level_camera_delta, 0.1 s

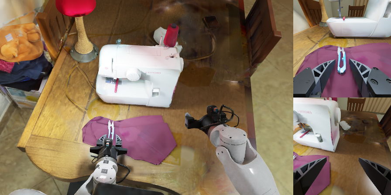R 292 844 446, -15 62 77, 98 0 19, 89. L -59 1013 405, 0 50 87, 100 -1 0, 49. Camera 1039, 8 85 52, 100 -10 0

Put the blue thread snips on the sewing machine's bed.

R500500500500500500501 L499507505500500500501
